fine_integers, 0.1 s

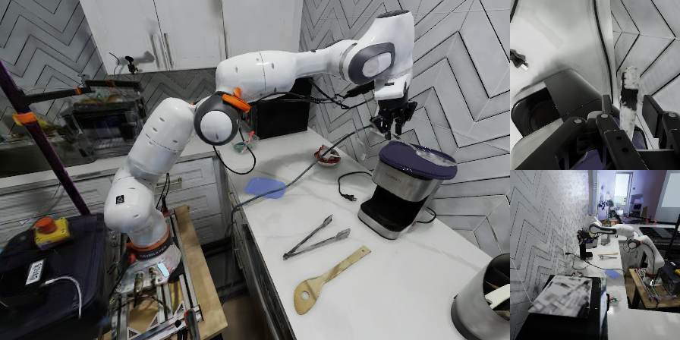R 800 -204 273, 37 -10 -92, 89 -25 38, 34. Camera 115 -564 573, 36 74 -57, 89 -45 -2
79994,-20430,27318,22400,16969,3477,3424

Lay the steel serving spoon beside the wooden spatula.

80352,-20130,26864,22323,16919,3732,3384
